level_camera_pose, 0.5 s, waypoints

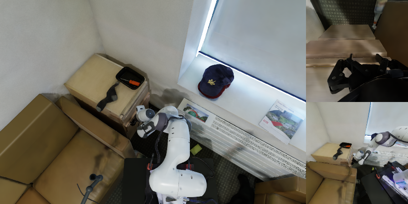R -171 1597 653, -42 87 24, -52 -2 -85, 89. Camera 1365, 0 89 46, 100 0 0
R457899413458587524448498415089

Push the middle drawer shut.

R451900419454584529448500415090
